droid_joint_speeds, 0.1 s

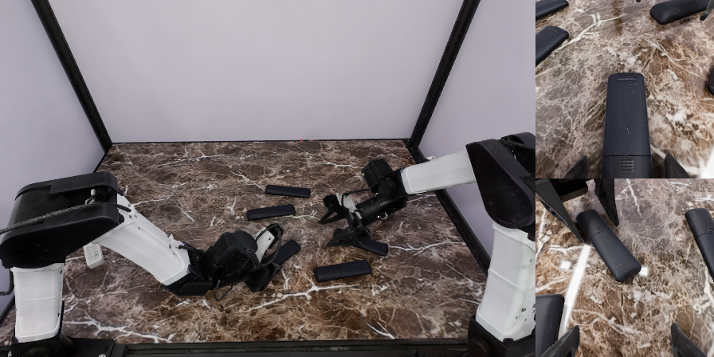R joints 22 112 61 -27 -54 -74, 295 -152 51, -14 81 -56, 99 16 -2, 67. L joints -66 115 46 31 -16 -10, 227 -8 15, 55 -59 -59, -74 -68 -1, 57. Camera -174 -20 663, 73 3 -68, 4 -100 -1

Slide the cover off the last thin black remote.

[0.19, 0.54, 0.81, -1.09, -0.03, -0.93, 0.28, -0.03, -0.01, -0.25, 0.52, -0.04, 0.02, 0.39]
